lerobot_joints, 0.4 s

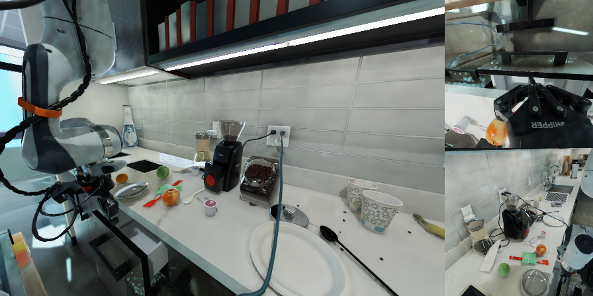R joints -23 16 39 -162 -84 157 101, 275 114 -9, 11 -21 -97, 7 98 -20, 0. Camera 91 -410 355, 85 48 -21, 50 -86 4
{"j1.pos": -22.7, "j2.pos": 15.6, "j3.pos": 39.3, "j4.pos": -161.8, "j5.pos": -84.0, "j6.pos": 156.6, "j7.pos": 101.0, "grip.pos": 0}

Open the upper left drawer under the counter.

{"j1.pos": -22.9, "j2.pos": 28.8, "j3.pos": 31.2, "j4.pos": -153.5, "j5.pos": -101.6, "j6.pos": 154.3, "j7.pos": 107.2, "grip.pos": 0}
